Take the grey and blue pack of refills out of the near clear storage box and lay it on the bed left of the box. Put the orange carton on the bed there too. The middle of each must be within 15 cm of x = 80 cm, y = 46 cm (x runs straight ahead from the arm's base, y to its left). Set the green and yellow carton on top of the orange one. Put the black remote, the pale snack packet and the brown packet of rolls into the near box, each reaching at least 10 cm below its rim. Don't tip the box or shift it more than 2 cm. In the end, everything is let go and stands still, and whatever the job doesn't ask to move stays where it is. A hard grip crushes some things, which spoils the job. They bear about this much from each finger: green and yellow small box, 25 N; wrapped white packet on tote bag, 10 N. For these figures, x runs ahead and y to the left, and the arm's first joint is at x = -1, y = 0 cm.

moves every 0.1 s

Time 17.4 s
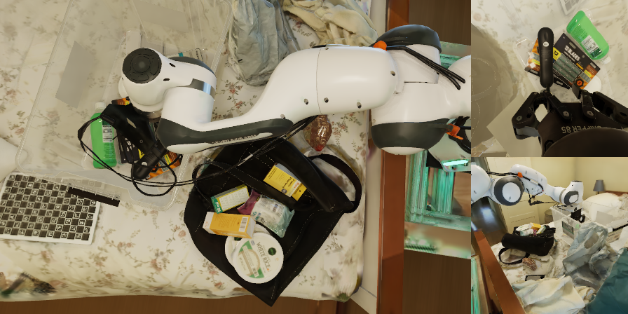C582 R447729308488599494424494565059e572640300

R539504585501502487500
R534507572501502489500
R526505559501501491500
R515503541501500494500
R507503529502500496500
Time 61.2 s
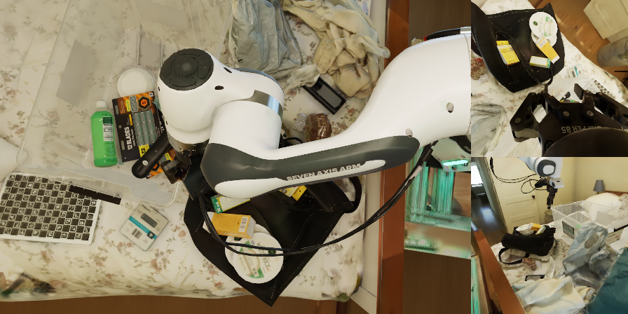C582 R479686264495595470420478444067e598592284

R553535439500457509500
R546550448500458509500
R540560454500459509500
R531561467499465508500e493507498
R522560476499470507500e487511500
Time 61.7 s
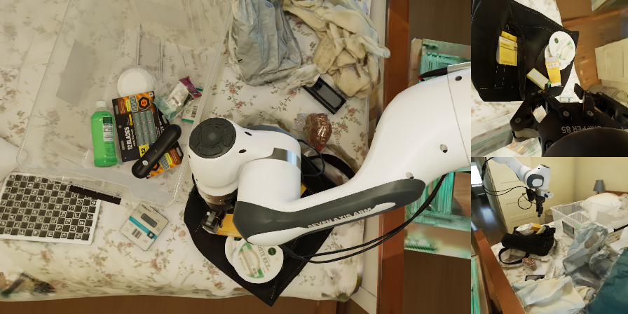C582 R493704244504594467460471413067e599592281

R514548487499479506500
R509537494500484505500
R506522498501491504500
R504510499501495503500
R503503499501497503500
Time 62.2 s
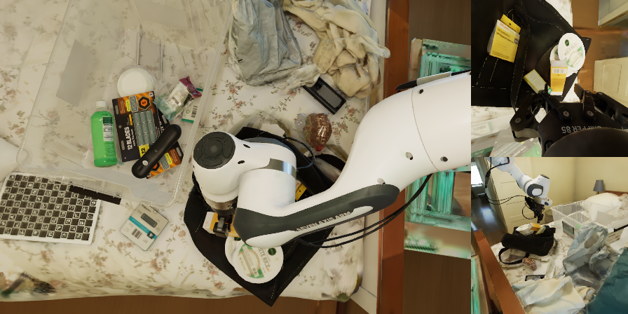C582 R495715241507594466475469408067e595596281

R503501499501498503500
R503501499501499503500
R503501499502499503500
R504501499
R506501501
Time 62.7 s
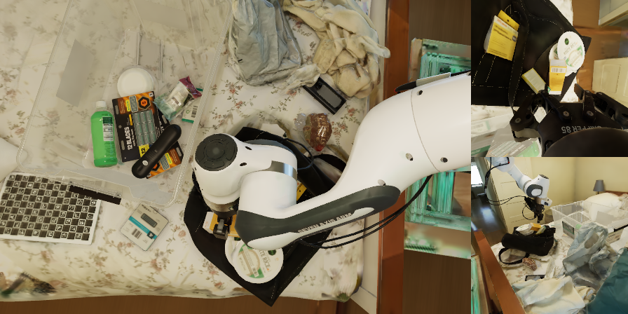C582 R495716240505594466477468408067e595596281

R506500503
R505499503
R503497502
R502497501
hold
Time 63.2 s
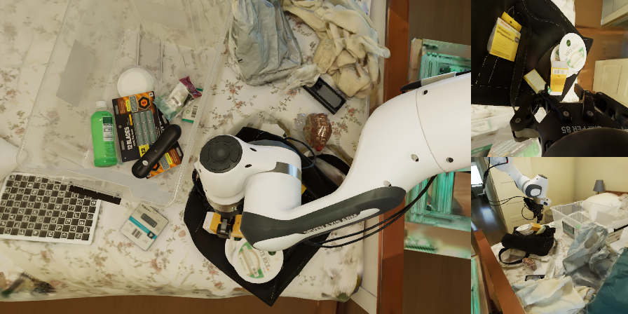C582 R496715241505595468478469407067e596595281

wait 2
R499502500
R499502500
R499501500
R498501500
R498501500
R498501500
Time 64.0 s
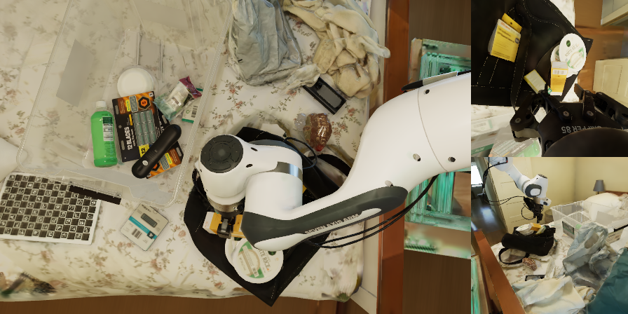C582 R497715241505595468477470407067e596595281

R498501500
R500515495
R501529490
R501539486
R501545483
R500540484
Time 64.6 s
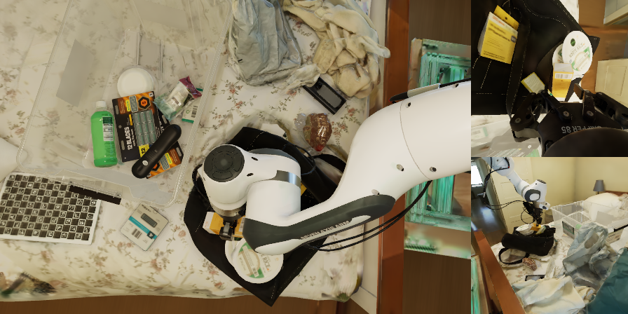C582 R498725239505595469478471407067e593598280

R499533486
R497519489
R495509491
R494502493
R493499493
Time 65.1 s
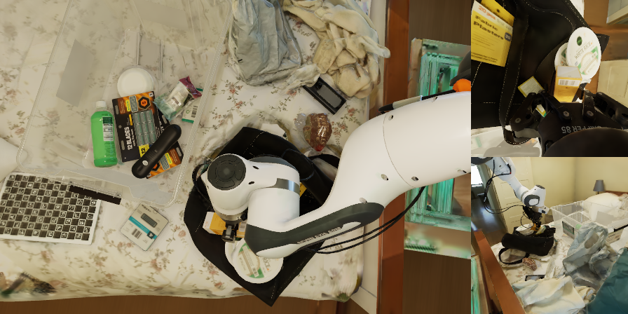C582 R499732237505595470478472407067e591601278

R494499493498501500460
R495500494498501500460
R496501494498501500460
R498503497498500499460
R499504499499500499460
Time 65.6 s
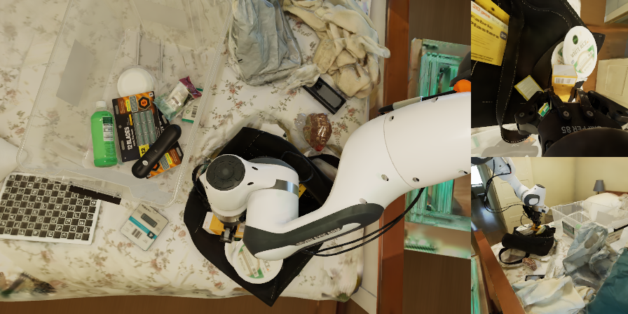C582 R497730236504595469477470407044e591601278

R499505500499500499460
R499504500500499499460
R500504500500499499460
R500504500
R500504500
R500504500
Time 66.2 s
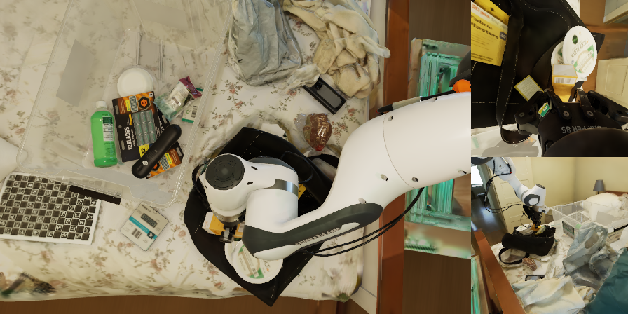C582 R497730236505595468477470408043e591601278

R500504500
R500489502
R499473504
R499465505
R500457507
R503463507
R507472507
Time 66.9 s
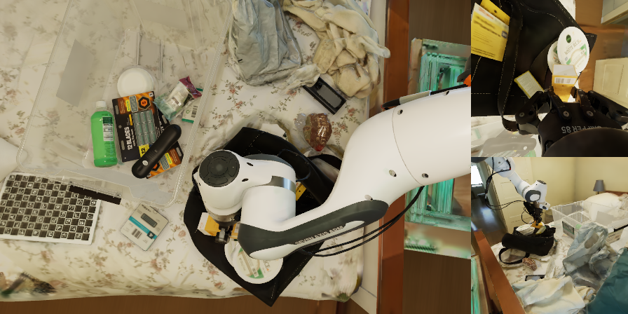C582 R495723236504594467477469408043e592600279

R509481506
R510488506
R510490506
R509490506
R508492506
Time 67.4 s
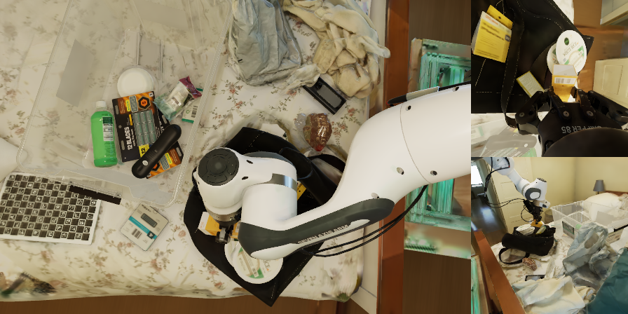C582 R496720236505594467477469408043e593598279

R507495504
R505498502
R502500501
hold
R498502500
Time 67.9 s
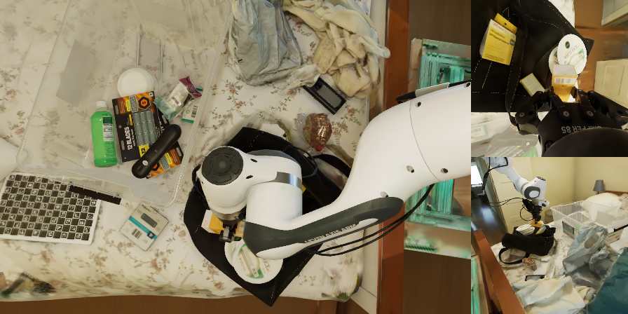C582 R498719237506595469477471407043e595597279

R498502499
R497501499
R497501499
R497501499
R497501499
R497501499
R497501499
R489499488501499503490
R481496476503497506490
R464497458506494510490
R449501445509492514490
R434512440511491516490
R424522441512490518490
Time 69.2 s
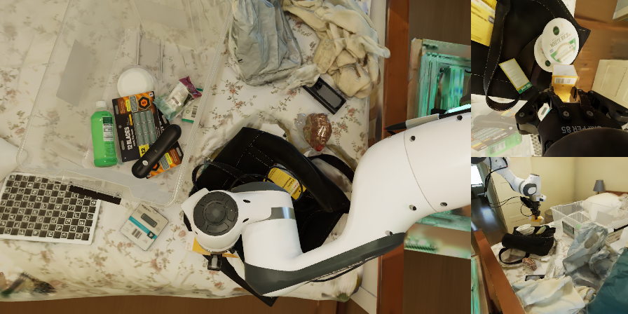C582 R486716222496597477489477403043e592603272

R418535448513489519490
R415544454514488521490
R424558465513489520490
R434568472512490519490
R452568481509491516490
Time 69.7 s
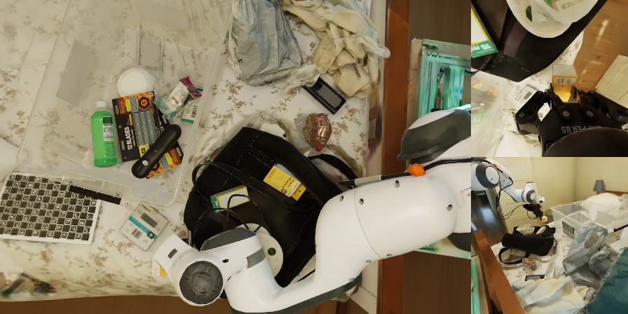C582 R464732209477597492506493400043e583629259

R465563488508492514490
R475549493505494511490
R481535495503496508490
R486524495501497506490
R488518495500498504490
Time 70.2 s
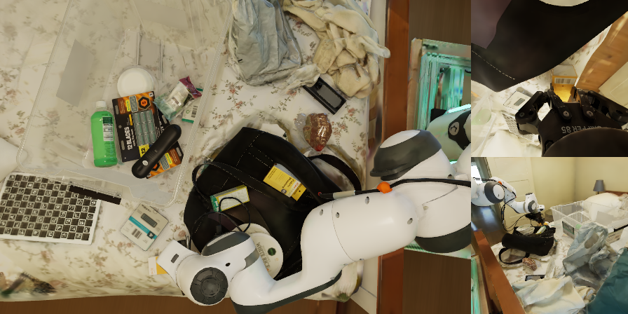C582 R458750208469595496512500401043e581647256

R490511495500499504490
R492508496500499503490
R494506497500499502523
R495505497500499502523
R496505498500500502523
